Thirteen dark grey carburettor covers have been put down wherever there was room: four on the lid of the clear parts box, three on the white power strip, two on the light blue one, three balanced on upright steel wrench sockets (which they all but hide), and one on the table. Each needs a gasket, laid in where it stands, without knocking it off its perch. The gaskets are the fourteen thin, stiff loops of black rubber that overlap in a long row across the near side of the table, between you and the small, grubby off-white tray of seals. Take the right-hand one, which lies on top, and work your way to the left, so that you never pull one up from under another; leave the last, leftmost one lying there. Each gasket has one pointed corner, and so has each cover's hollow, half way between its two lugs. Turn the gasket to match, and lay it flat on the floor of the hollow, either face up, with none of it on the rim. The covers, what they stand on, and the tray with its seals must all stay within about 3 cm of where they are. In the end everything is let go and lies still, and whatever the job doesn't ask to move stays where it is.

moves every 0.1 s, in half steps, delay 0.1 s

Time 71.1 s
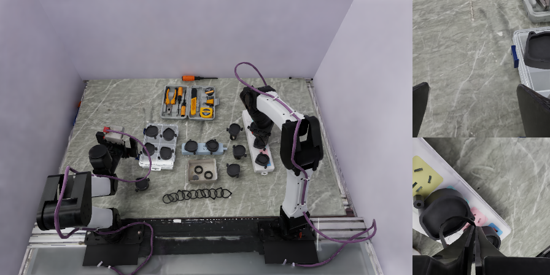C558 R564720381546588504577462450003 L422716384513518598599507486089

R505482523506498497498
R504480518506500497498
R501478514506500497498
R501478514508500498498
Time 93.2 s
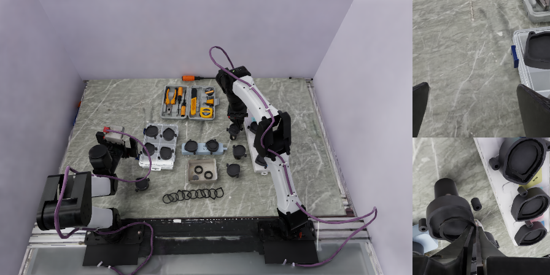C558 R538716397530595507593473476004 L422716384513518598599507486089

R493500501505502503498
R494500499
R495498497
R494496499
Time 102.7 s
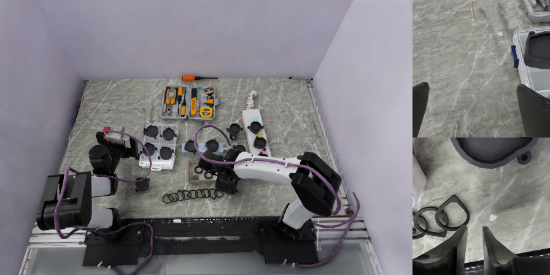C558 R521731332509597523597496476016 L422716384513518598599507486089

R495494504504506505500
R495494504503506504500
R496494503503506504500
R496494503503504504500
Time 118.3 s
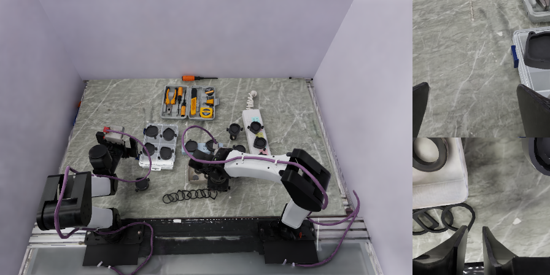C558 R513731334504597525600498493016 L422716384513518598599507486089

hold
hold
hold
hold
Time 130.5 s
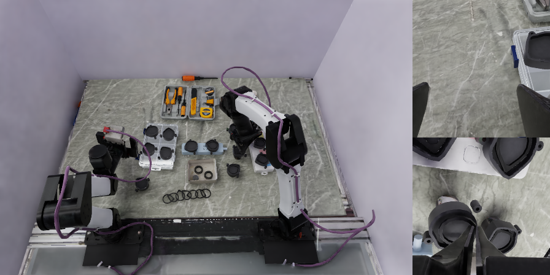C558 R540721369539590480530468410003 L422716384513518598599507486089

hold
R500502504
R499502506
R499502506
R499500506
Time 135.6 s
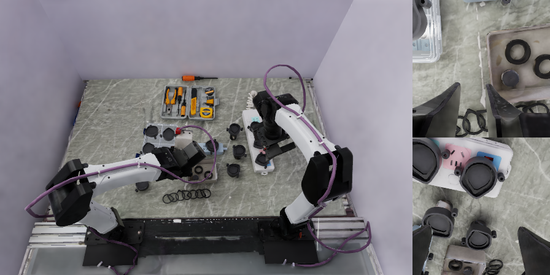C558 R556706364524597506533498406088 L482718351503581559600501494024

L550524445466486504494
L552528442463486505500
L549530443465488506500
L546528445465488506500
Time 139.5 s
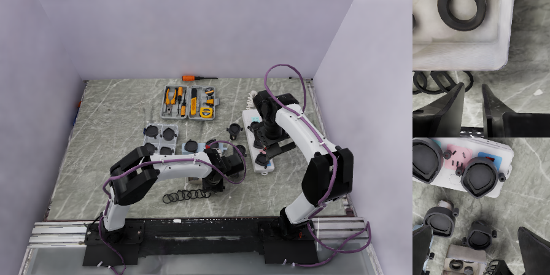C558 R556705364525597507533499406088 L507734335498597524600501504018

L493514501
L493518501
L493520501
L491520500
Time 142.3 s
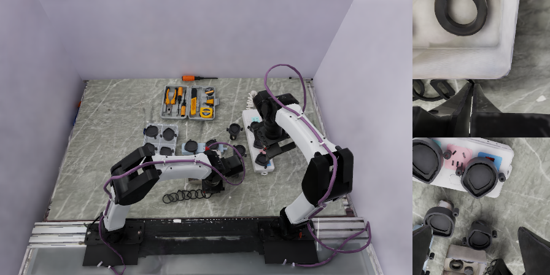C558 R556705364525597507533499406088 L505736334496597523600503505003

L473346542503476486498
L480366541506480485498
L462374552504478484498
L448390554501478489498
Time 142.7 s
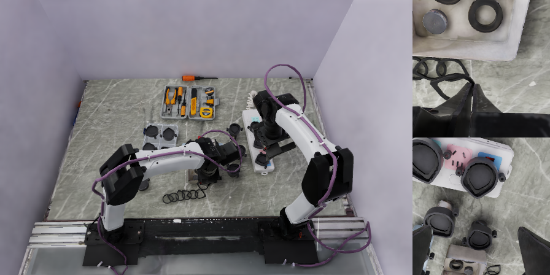C558 R556705364525597507533499406088 L502720340498597525599498514003

L439400562500478491498
L438398571502478488498
L447404560503484486498
L448412554503488486498
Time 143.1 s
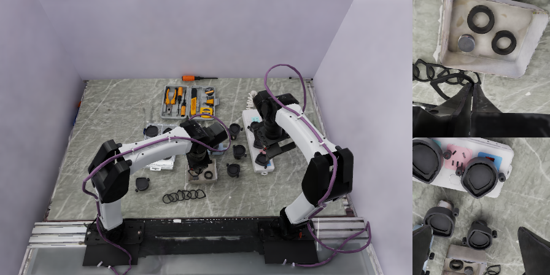C558 R556705364525597507533499406088 L492712351495597526596497528003

L450420555503488486498
L450424555503488486498
L448428558504488484498
L449428561506490485498
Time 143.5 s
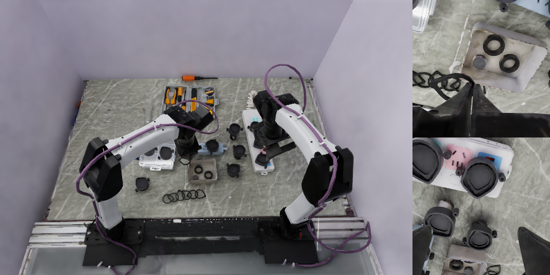C558 R556705364525597507533499406088 L484707360495597525593495537003

L450430559507490483498
L449432564509490484498
L449438565509490484498
L449442564509490484498
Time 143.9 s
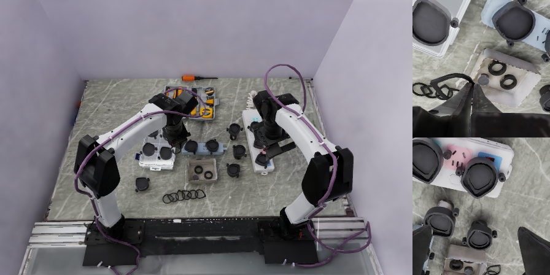C558 R556705364525597507533499406088 L474704370495597525589492546003

L449448565509490484498
L449458568508490486498
L454464568508492486498
L455476574509490487498
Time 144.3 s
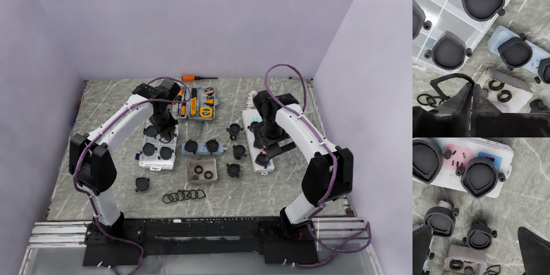C558 R556705364525597507533499406088 L464700379496596527584488553003

L454488575509490487498
L458492577509490487498
L459498580512490486498
L463504580514490487498
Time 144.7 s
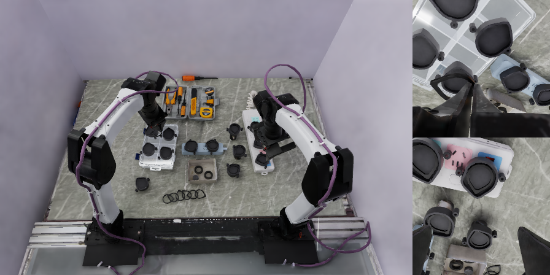C558 R556705364525597507533499406088 L455704388495596526578487561003

L468506576514492487498
L481500560514496487498
L490508547513496489498
L498510538513498489498
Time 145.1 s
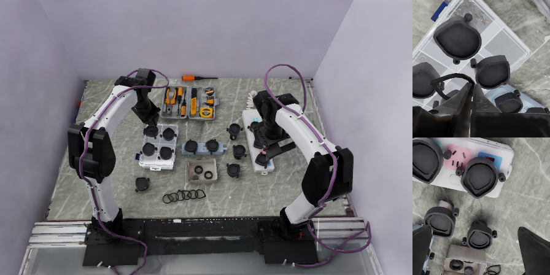C558 R556705364525597507533499406088 L449708395496596528574484565003

L500516530512496491498
L497516526509496491498
L497510526509496491498
L499504527509496491498
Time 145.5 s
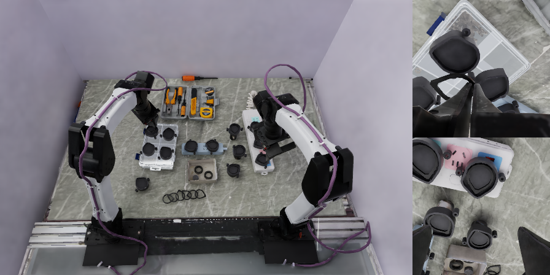C558 R556705364525597507533499406088 L448712397497595530573482565003

L498506524507496492498
L500508521507494492498
L498510520505494491498
L499508518505494491498
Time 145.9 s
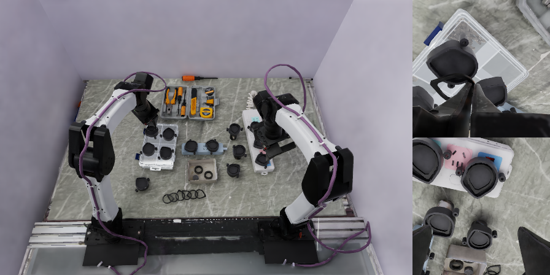C558 R556705364525597507533499406088 L448714398497595531572481566003

L499500518505496491498
L502494517507496492498
L504492514504498493498
L503492511504498493498
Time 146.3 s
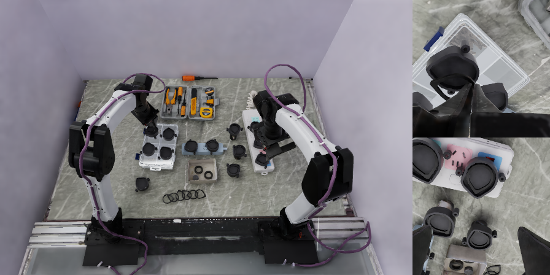C558 R556705364525597507533499406088 L447716399497595532571480567003

L503490511504498493498
L503490511504498493498
L501492510
L502492508
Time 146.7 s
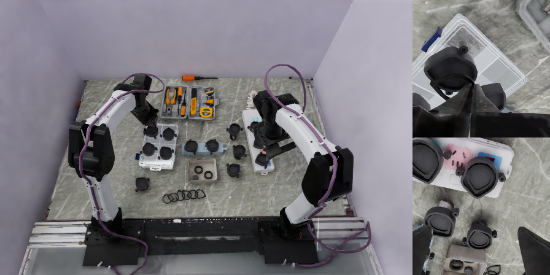C558 R556705364525597507533499406088 L447715400499595532570478568003

L503494506
L503494504
L502494505
L501494503
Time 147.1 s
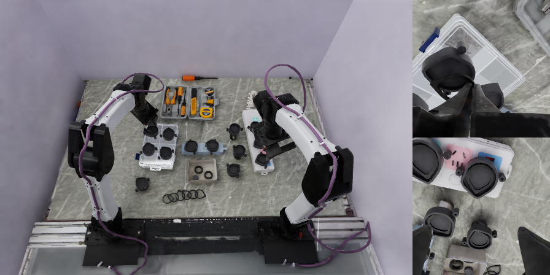C558 R556705364525597507533499406088 L448715400500594533570477568003

L501494503
L501494503
L501494503
L501494503
L501496503
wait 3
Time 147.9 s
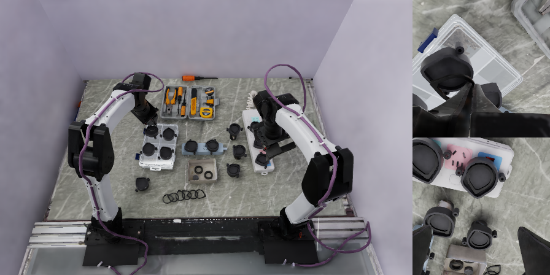C558 R556705364525597507533499406088 L448715401500594533570476568003

L500498500506504501498
L498498499512504500498
L498504499512504500498
L496512491506504501498
L496506491506504501498
L496504491506504501498
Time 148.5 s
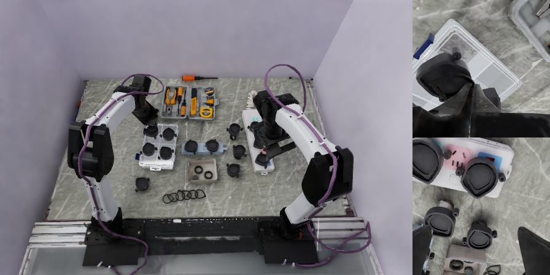C558 R556705364525597507533499406088 L448717402501593537570473567003

L495506488
L496504486
L495498488
L495496488
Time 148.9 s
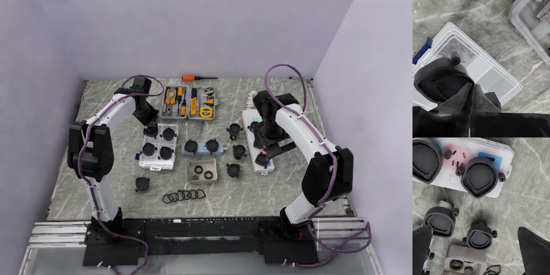C558 R556705364525597507533499406088 L448718402501593538570472566003

L494496485
L495496484
L493496483
L494496485
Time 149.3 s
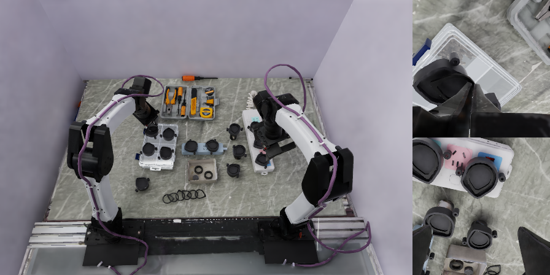C558 R556705364525597507533499406088 L448718401501593538570473566003

L497494494
hold
hold
L498506499
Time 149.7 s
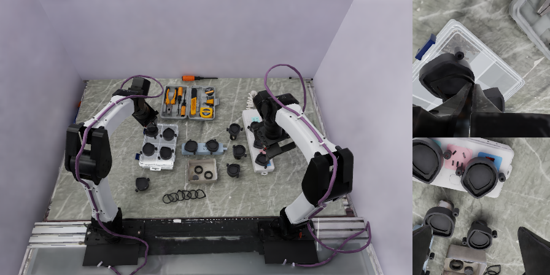C558 R556705364525597507533499406088 L448717400501592539571472564003

L498506499
L498504499
hold
hold
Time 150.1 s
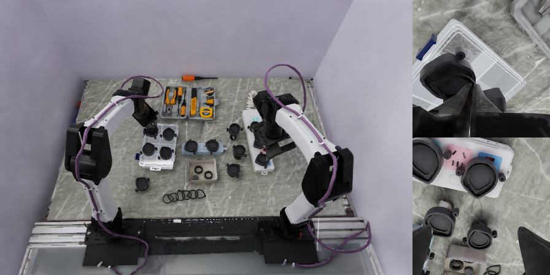C558 R556705364525597507533499406088 L447717400501592539571472564003

hold
L497506501
L498512499502500496498
L498512499
L498510499
L501498503
L504494505
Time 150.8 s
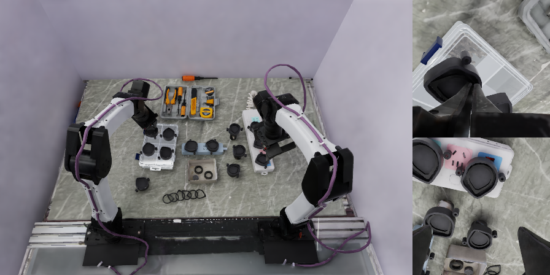C558 R556705364525597507533499406088 L447720400501592539571472565003

L503494499
L501494498
L502494496
L501494498
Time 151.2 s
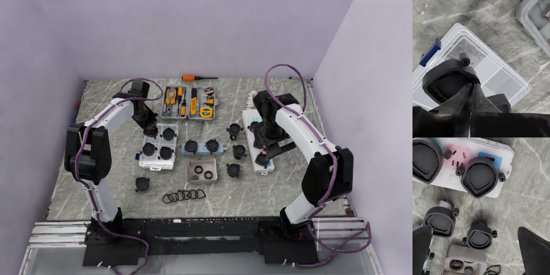C558 R556705364525597507533499406088 L446720400501592539571472565003

L504494497
L504494497
L504494497
L503496499
L503496499
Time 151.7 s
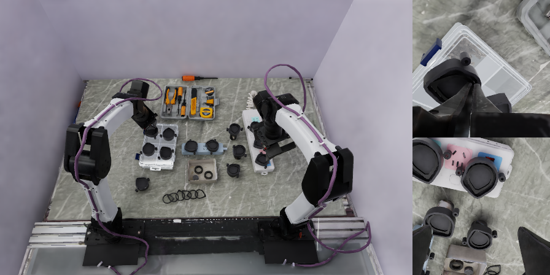C558 R556705364525597507533499406088 L446720400502592539571471565003

hold
hold
hold
hold
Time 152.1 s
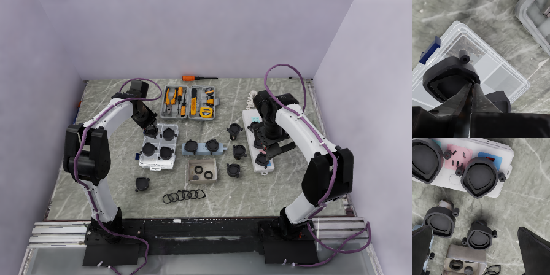C558 R556705364525597507533499406088 L447719400502592539571471564003

L500500500500500500514
L500500500500500500511
L500500500500500500509
hold
hold
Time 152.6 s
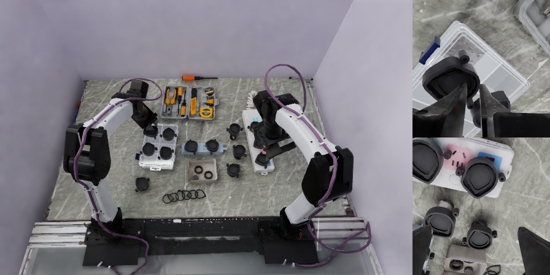C558 R556705364525597507533499406088 L447719400502592539571471564013

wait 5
L500478500
L500456500
L512450486499512502500
L523446474498524504500
L539454457497540505500
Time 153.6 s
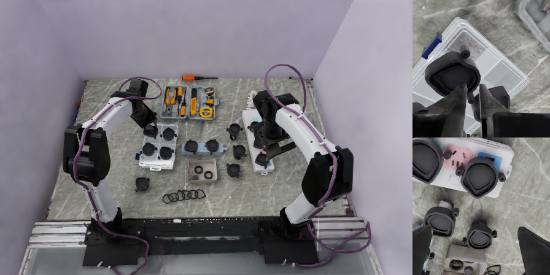C558 R556705364525597507533499406088 L447716398503592539572471563013

L552464442494550506500
L564476432493558508500
L565484426493560508500
L561494422491560509500
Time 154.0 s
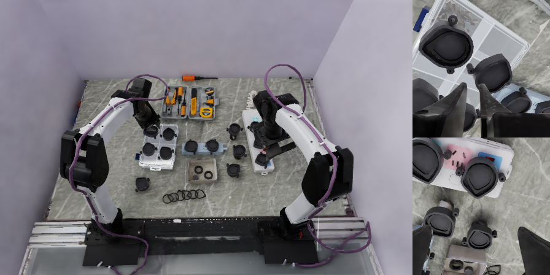C558 R556705364525597507533499406088 L454711391509592538586473544013

L557506417490560510500
L556512414489560512500
L555516412489560512500
L555516412491560513500
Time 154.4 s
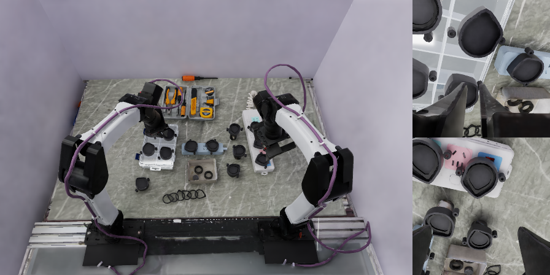C558 R556705364525597507533499406088 L463711381515593533596478518013

L553514415492560511500
L553516415493560512500
L552518417493560512500
L550520416493558512500
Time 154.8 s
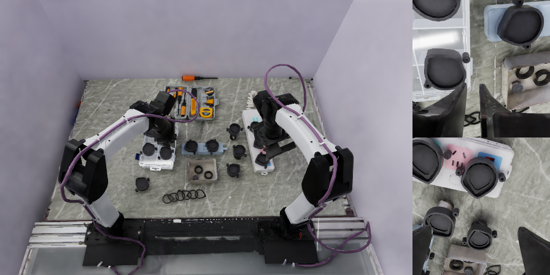C558 R556705364525597507533499406088 L471712370520594527598483490013

L550522416495558513500
L549522415496558511500
L548524417498558512500
L548524419499558511500
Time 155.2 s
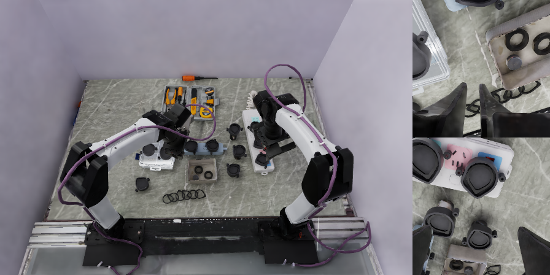C558 R556705364525597507533499406088 L479715358522595521592487462013

L549524422500558512500
L550528425501558510500
L551530427503556511500
L549534431504556509504
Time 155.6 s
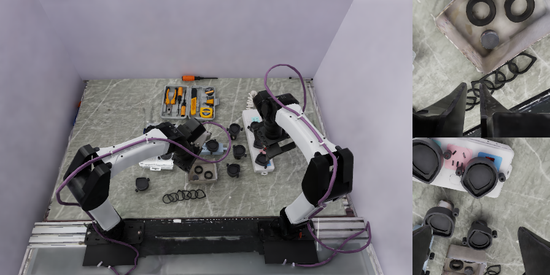C558 R556705364525597507533499406088 L487717346523596515577491437013

L548540433504556509500
L532536454502540508500
L529540459503536511500
L526544464503532511500
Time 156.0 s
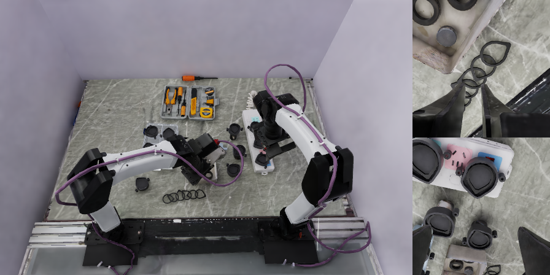C558 R556705364525597507533499406088 L493719337526596513560494420017

L525550461502534513500
L518544467500526512500
L514542474500522512500
L511540479500518509500
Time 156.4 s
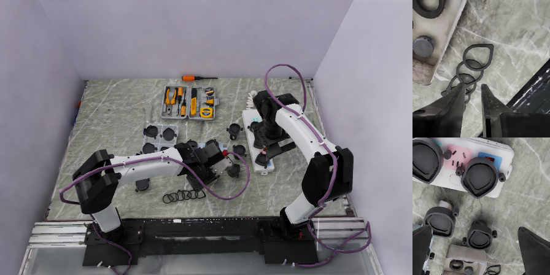C558 R556705364525597507533499406088 L497722333526596511549497413017

L511540479500518509500
L508542477500518509500
L508540477500518509500
L509538480500516509500
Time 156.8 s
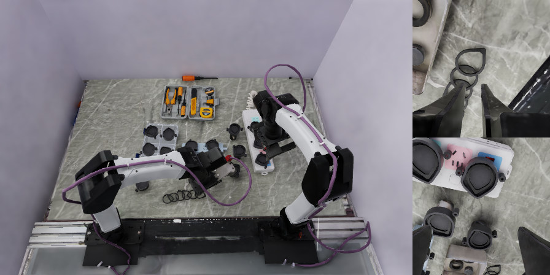C558 R556705364525597507533499406088 L498725331527596510542498409017

L508538481501514510500
L507536483500514512500
L503534486499510511500
L501530489499506511500
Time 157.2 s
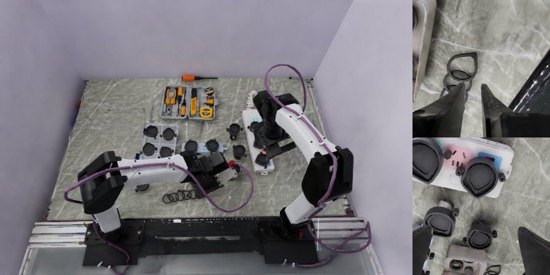C558 R556705364525597507533499406088 L500726329527596509537499407017

L499526493498504508500
L499524493498502508500
L499524493498502508500
L497524494498502508500
